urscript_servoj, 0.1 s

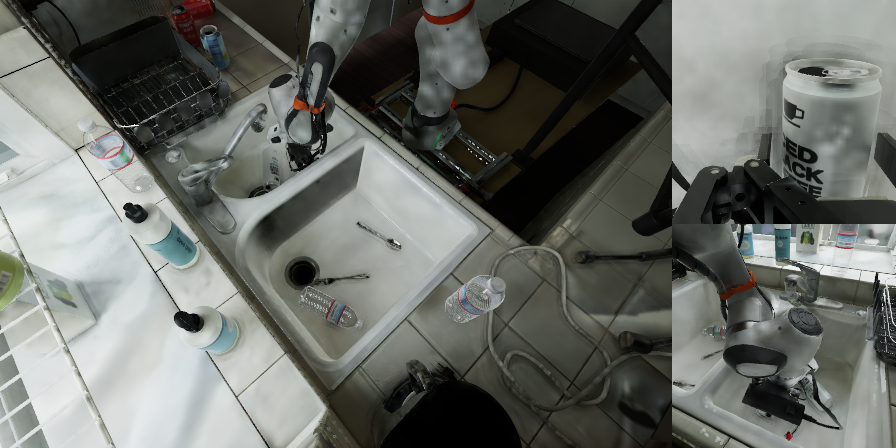R joints -16 22 -4 -142 38 155 -65, 403 -136 -175, -1 24 -97, -14 96 24, 76. Camera 737 434 723, -28 -36 -89, -78 62 0
servoj([-0.2821, 0.3776, -0.0723, -2.4774, 0.6681, 2.6974, -1.1349])
rq_move(35)

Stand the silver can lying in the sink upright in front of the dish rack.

servoj([-0.2874, 0.3840, -0.0730, -2.4681, 0.6661, 2.6855, -1.1368])
rq_move(109)
